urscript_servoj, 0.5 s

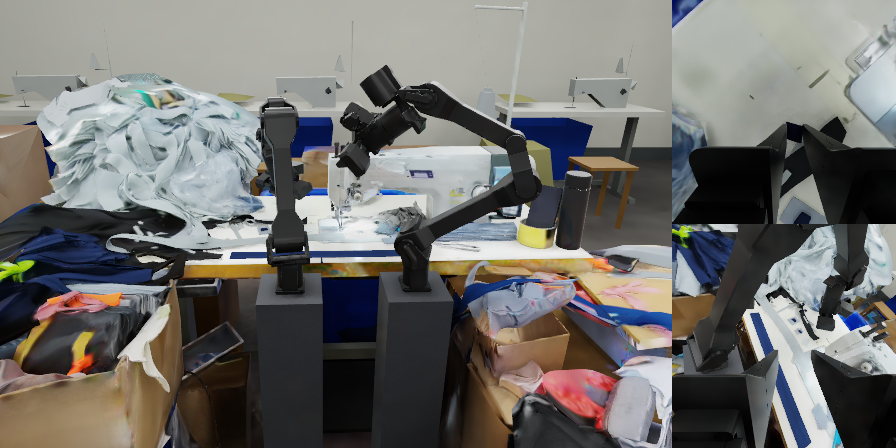R joints 71 35 59 -63 15 -11, 103 18 265, 49 62 -61, 87 -39 30, 34. L joints 8 115 84 -46 16 49, 431 157 44, 27 -24 -93, -68 -74 0, 13. Camera -944 91 525, 93 -5 -37, -5 -100 1
servoj([1.2310, 0.6127, 1.0356, -1.1080, 0.2619, -0.1862]) # right
rq_move(156) # right
servoj([0.1471, 2.0079, 1.4739, -0.7945, 0.2816, 0.8613]) # left
rq_move(216) # left

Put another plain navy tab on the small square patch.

servoj([1.2251, 0.6308, 1.0432, -1.1143, 0.2593, -0.1839]) # right
servoj([0.1381, 1.7386, 1.0782, -0.7787, 0.3963, 1.2649]) # left
rq_move(255) # left
